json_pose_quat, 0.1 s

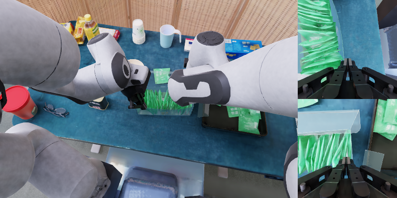R 401 -52 120, 0 -4 -100, 22 -98 4, 1. L 309 124 117, -8 -41 -91, -99 -7 13, 2. Camera -4 -3 810, 45 15 -88, 31 -95 0
{"right": {"position": [0.401, -0.052, 0.120], "rotation": [0.019, 0.994, 0.108, 0.000], "gripper": 0.001}, "left": {"position": [0.309, 0.124, 0.117], "rotation": [0.186, 0.724, -0.655, 0.110], "gripper": 0.002}}

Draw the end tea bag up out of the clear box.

{"right": {"position": [0.401, -0.052, 0.119], "rotation": [0.019, 0.994, 0.109, 0.001], "gripper": 0.000}, "left": {"position": [0.309, 0.125, 0.110], "rotation": [0.187, 0.716, -0.664, 0.109], "gripper": 0.000}}
